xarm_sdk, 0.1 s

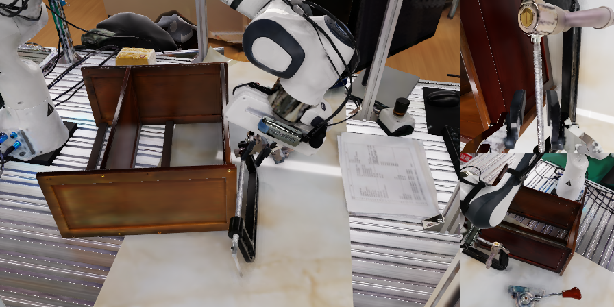R 614 -141 175, -43 -2 -90, 90 6 -43, 24. Camera 695 -801 782, -14 73 -67, 98 19 0
arm.set_servo_cartesian([613.7, -141.0, 174.7, -154.7, -0.2, 93.4])
arm.set_gripper_position(252)

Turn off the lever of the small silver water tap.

arm.set_servo_cartesian([619.1, -149.0, 158.8, -150.5, -0.2, 96.3])
arm.set_gripper_position(247)
